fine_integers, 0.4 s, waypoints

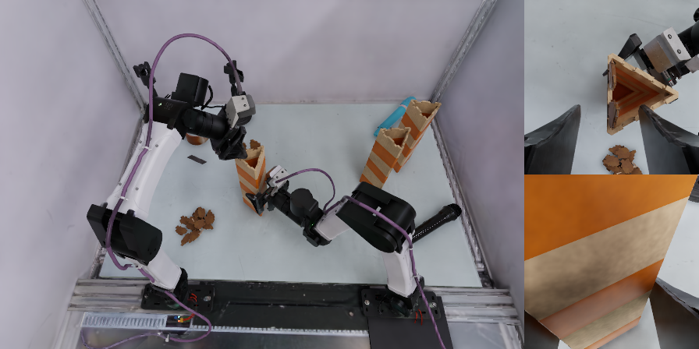R 315 91 98, 65 76 -4, 76 -65 0, 73. L 324 121 295, 24 -74 -63, -95 -32 2, 53. Camera -184 21 963, 53 6 -85, 4 -100 -4
31518,9079,9839,-17485,-7992,-16851,7300,32450,12145,29527,19949,-14135,9334,5345

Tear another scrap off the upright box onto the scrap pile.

31328,8775,8796,-17797,-8179,-16647,6689,32454,11983,29596,19907,-14216,9396,5402
